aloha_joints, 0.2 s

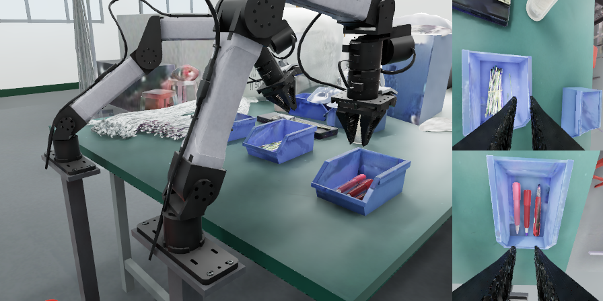R joints -13 111 100 -73 -2 -15, 381 -346 138, 10 1 -99, 2 -100 0, 28. L joints -33 143 143 -58 1 -40, 508 -71 141, 44 -31 -84, 2 -93 36, 22. Camera -289 -683 357, 63 70 -33, 74 -67 0
[-0.575, 2.491, 2.496, -1.006, 0.021, -0.694, 0.23, -0.235, 1.938, 1.739, -1.271, -0.028, -0.265, 0.29]

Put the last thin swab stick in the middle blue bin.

done
